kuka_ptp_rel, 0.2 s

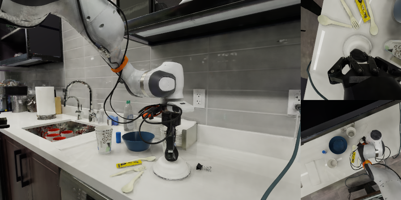R joints -3 19 -5 -111 2 130 50, 609 -86 76, 0 -1 -100, 85 53 -1, 49. Camera 104 -437 345, 74 67 -10, 67 -74 -1

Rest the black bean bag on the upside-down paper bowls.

PTP_REL {A1 0.07, A2 0.02, A3 -0.12, A4 0.01, A5 0.08, A6 -0.01, A7 -0.12}
GRIP(9.4)
